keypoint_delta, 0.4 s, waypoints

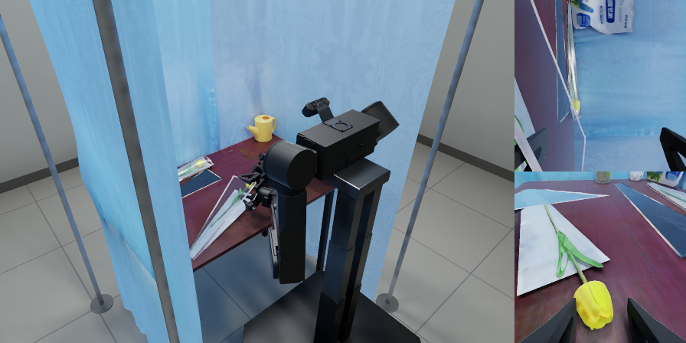R -23 1019 1413, -80 33 -51, -54 -1 84, 45. L -67 930 1250, -89 -2 46, 2 -100 -2, 99. Camera 1045, 0 56 83, 100 0 0

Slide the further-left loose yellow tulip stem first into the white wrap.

R496504492505497493498498500 L500500500500500500500500500
